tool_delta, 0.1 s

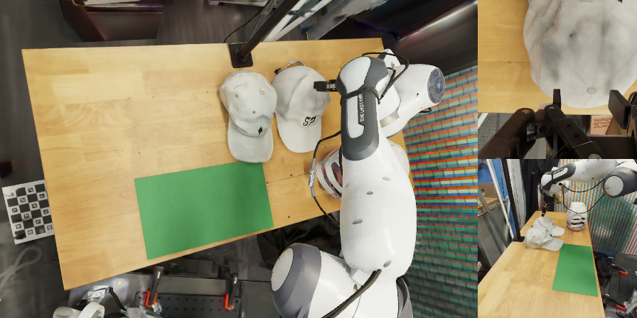R 569 736 338, -6 94 33, -98 1 -22, 50. Camera 886, 37 92 13, 93 -38 0

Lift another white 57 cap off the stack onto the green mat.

R520506469498503500499
